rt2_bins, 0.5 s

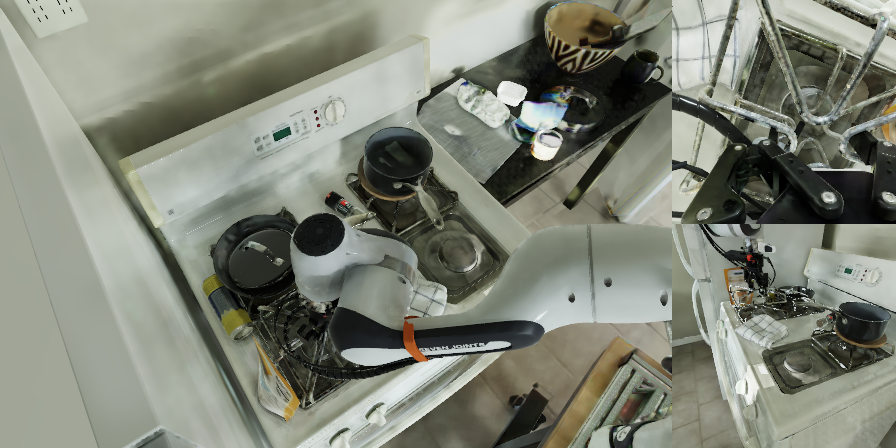R 589 284 107, -2 -2 -100, -15 99 -2, 71. Camera 360 491 950, 39 -38 -84, -70 -71 0

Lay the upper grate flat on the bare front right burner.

0 105 84 133 126 130 129 165
